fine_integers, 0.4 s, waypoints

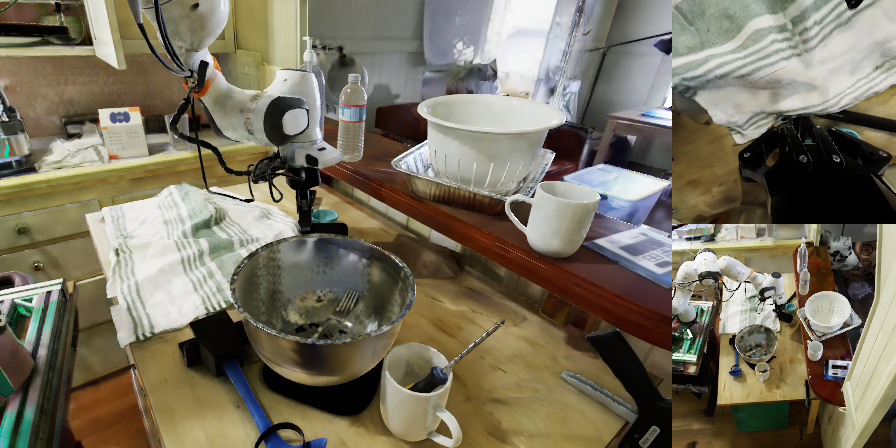R 580 153 35, 4 -4 -100, 33 94 -2, 28. Camera 285 -588 467, 40 79 -46, 90 -43 4
58030,15345,3540,5216,30491,-436,2771

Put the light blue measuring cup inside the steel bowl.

58653,15892,2956,5294,30342,-142,2825
